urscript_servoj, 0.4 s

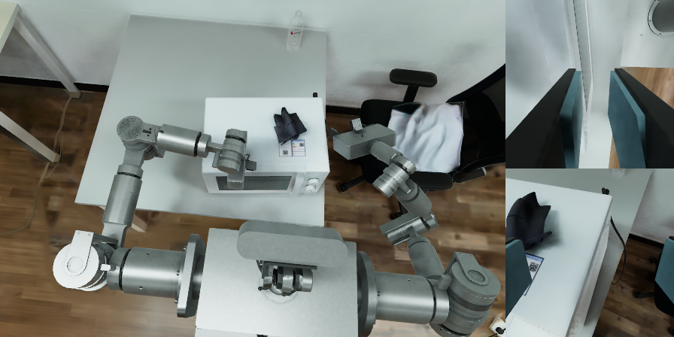R joints 142 -86 45 110 22 -97 -143, 493 -200 132, 67 35 -66, 41 -91 -6, 79. L joints -3 92 0 -95 -89 90 -9, 343 121 69, 7 1 -100, -100 -3 -7, 15. Camera -37 54 1063, 37 2 -93, 10 -100 2
servoj([2.4814, -1.4931, 0.7859, 1.9268, 0.3881, -1.6861, -2.4955]) # right
rq_move(9) # right
servoj([-0.0569, 1.6086, 0.0059, -1.6585, -1.5603, 1.5769, -0.1501]) # left
rq_move(209) # left

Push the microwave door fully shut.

servoj([2.4814, -1.4976, 0.7813, 1.9246, 0.3852, -1.6830, -2.4954]) # right
rq_move(8) # right
servoj([-0.1053, 1.3443, -0.0444, -1.8083, -1.6771, 1.6209, -0.1217]) # left
rq_move(88) # left
